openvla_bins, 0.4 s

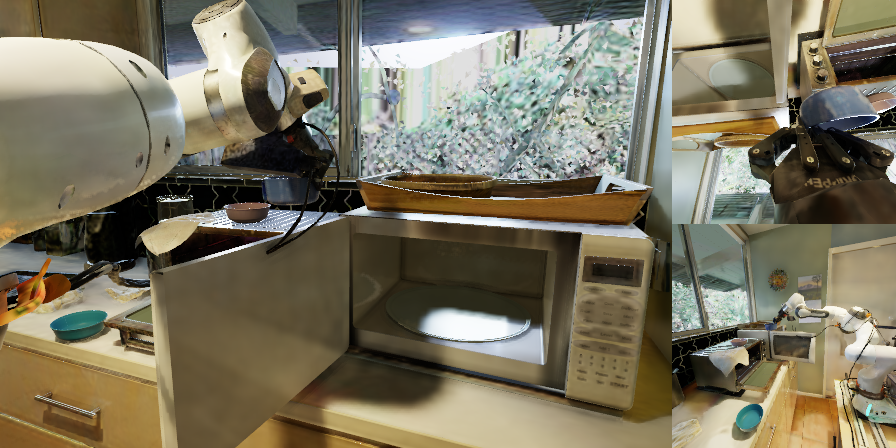R -39 -77 772, 31 56 76, -87 -16 47, 8. Camera 434, -1 -98 -18

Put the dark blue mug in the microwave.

161 132 97 129 131 128 0
